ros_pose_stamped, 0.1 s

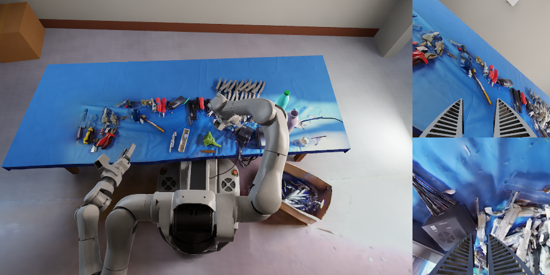R 583 -227 67, 23 -42 -88, 77 63 -10, 22. L 357 351 168, 89 -11 -45, 22 -74 63, 50. Camera -177 -26 1279, 48 -1 -88, 2 -100 2
right_pose: {position: {x: 0.5829, y: -0.2266, z: 0.0673}, orientation: {x: 0.402, y: 0.882, z: -0.148, w: 0.195}}
right_gripper: {position: 0.0217}
left_pose: {position: {x: 0.3574, y: 0.3512, z: 0.1681}, orientation: {x: 0.806, y: 0.273, z: 0.472, w: 0.231}}
left_gripper: {position: 0.0503}

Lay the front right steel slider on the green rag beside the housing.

right_pose: {position: {x: 0.5844, y: -0.2267, z: 0.0655}, orientation: {x: 0.401, y: 0.882, z: -0.147, w: 0.197}}
right_gripper: {position: 0.0224}
left_pose: {position: {x: 0.3574, y: 0.3510, z: 0.1683}, orientation: {x: 0.806, y: 0.273, z: 0.472, w: 0.230}}
left_gripper: {position: 0.0515}
